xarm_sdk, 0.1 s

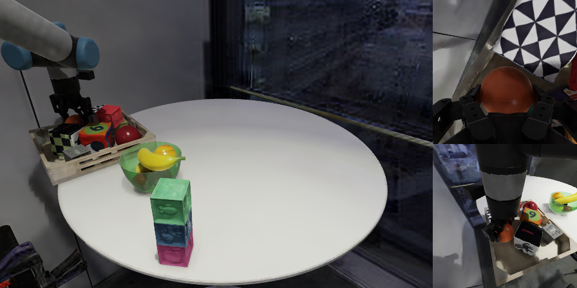R 470 467 61, 0 0 -100, 45 -89 0, 64. Camera 184 -479 461, 61 63 -48, 71 -70 -1
arm.set_servo_cartesian([470.2, 467.3, 61.4, 180.0, 0.1, 26.9])
arm.set_gripper_position(644)

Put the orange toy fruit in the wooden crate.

arm.set_servo_cartesian([469.0, 466.9, 50.9, 180.0, 0.5, 27.0])
arm.set_gripper_position(247)
